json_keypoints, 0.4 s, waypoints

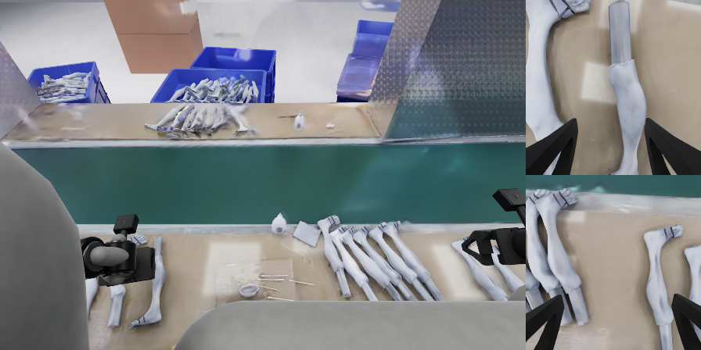R 351 -433 162, 47 2 -88, 7 -100 1, 88. L 336 356 79, 35 5 -93, 17 -99 1, 54. Base. Camera 64 61 686, 69 0 -72, 0 -100 0
{"right": {"points": [295.1, -435.6, 268.2, 347.4, -378.8, 161.5, 354.9, -487.0, 162.8]}, "left": {"points": [293.6, 349.8, 190.8, 342.5, 319.4, 79.2, 329.8, 392.5, 78.4]}, "base": [0.0, 0.0, 0.000]}

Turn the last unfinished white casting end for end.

{"right": {"points": [294.6, -436.2, 268.6, 347.7, -378.0, 162.9, 354.3, -487.3, 162.7]}, "left": {"points": [313.9, 430.4, 199.4, 353.4, 403.1, 83.3, 338.2, 475.8, 84.8]}}
